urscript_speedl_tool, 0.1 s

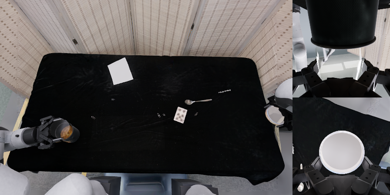R 541 656 204, 0 100 0, 28 0 -96, 82. L -395 706 161, 97 -14 19, -20 -2 98, 80. Camera 861, -1 91 41, 100 1 0

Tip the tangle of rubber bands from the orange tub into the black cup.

speedl(in_tool([0.000, 0.000, 0.000, 0.00, 0.00, 0.00]), a=5) # right
rq_move(129) # right
speedl(in_tool([0.000, 0.000, 0.000, 0.00, 0.00, 0.00]), a=5) # left
rq_move(133) # left
